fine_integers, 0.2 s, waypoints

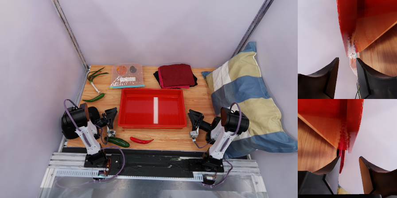R 306 -230 75, 51 86 -10, 1 11 99, 40. L 303 258 75, 52 -85 -7, 0 7 -100, 37. Camera -166 32 995, 53 1 -85, 3 -100 1
30632,-23000,7457,5083,20165,18065,3952,30296,25776,7455,-5179,19776,-18336,3673

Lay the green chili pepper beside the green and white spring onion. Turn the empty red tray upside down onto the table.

31573,-21996,7490,4899,20088,17999,4030,30625,25040,7403,-5354,19804,-18382,3722
